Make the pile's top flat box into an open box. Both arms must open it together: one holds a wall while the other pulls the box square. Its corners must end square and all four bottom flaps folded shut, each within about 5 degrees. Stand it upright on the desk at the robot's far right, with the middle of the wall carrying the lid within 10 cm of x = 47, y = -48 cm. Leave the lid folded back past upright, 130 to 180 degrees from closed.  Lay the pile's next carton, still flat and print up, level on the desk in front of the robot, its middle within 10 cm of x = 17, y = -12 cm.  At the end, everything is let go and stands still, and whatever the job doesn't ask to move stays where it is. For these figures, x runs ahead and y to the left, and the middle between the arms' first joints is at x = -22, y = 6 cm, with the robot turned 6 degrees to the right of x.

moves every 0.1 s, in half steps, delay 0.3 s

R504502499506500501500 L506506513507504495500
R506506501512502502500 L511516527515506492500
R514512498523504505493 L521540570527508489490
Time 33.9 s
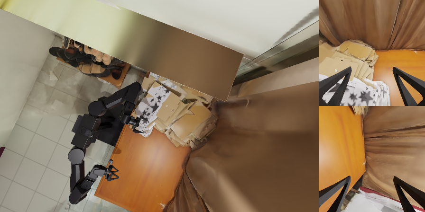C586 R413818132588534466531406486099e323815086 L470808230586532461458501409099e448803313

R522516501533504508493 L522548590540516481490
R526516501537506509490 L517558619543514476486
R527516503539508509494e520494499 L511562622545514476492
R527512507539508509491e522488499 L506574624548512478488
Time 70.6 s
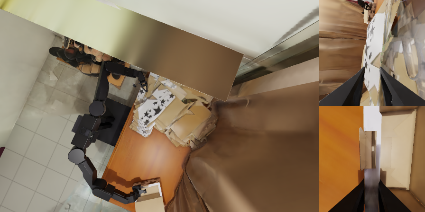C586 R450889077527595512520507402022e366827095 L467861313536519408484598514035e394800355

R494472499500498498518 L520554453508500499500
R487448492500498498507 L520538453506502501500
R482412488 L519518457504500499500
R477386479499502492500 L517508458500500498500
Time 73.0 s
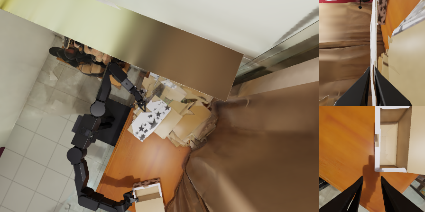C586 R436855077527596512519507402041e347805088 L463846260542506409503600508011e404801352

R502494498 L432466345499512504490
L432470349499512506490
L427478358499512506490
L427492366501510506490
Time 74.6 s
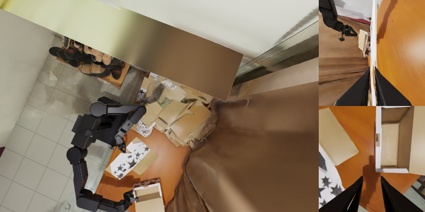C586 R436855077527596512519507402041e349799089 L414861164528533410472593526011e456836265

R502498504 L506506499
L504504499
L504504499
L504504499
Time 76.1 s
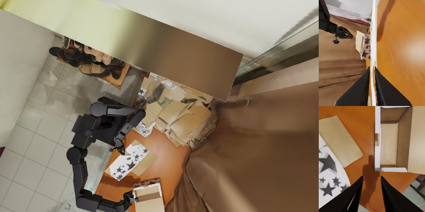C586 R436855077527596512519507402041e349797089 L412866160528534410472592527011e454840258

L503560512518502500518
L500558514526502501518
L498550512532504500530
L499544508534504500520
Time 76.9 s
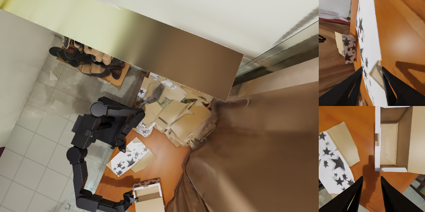C586 R436855077527596512519507402041e349797089 L409889163522556420473582550045e452844256

L503524510522504497500
L504518518518502496500
L496492531512506498500
L494462531502508498500
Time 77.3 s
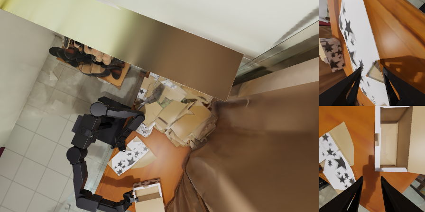C586 R436855077527596512519507402041e349797089 L406898165517574435475567570050e453839248

L492416529498516498500
L489392528498522500500
L500370512492522497500
L497372510494522497500
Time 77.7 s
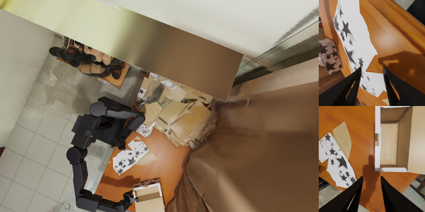C586 R436855077527596512519507402041e349797089 L405897171515580442479560577050e454834248

L496406515496518499500
L499430508494512497500
L499468510
L499482506
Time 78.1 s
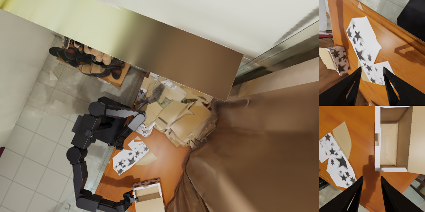C586 R436855077527596512519507402041e349797089 L404877174507580440490560579050e457816251

L499490506
L499490506
L499490506
L499490506
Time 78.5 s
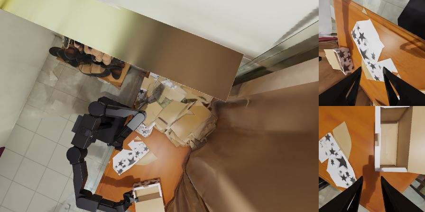C586 R436855077527596512519507402041e349797089 L404872174505579439492561579050e458810252

L501492504
L502494502
L502496500
hold
hold
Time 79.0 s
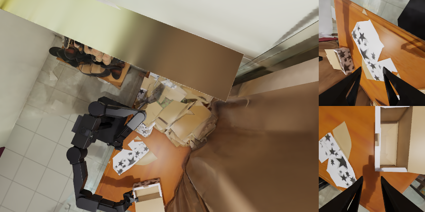C586 R436855077527596512519507402041e349797089 L404871175505579439493561579050e458810253

hold
hold
hold
hold
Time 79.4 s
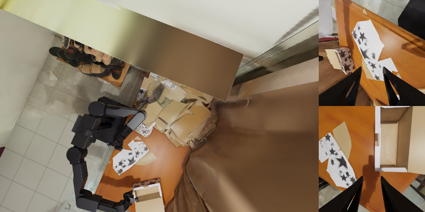C586 R436855077527596512519507402041e349797089 L404871175505579439493562578050e458810253

hold
hold
hold
hold
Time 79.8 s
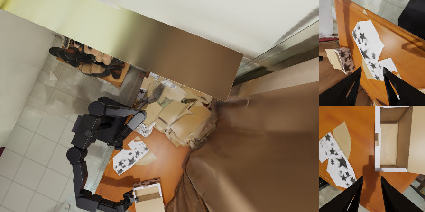C586 R436855077527596512519507402041e349797089 L404871175505579439493562578050e458809253

hold
hold
hold
hold
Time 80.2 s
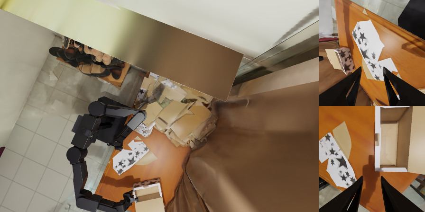C586 R436855077527596512519507402041e349797089 L404871175505579439493562578050e458809253

done
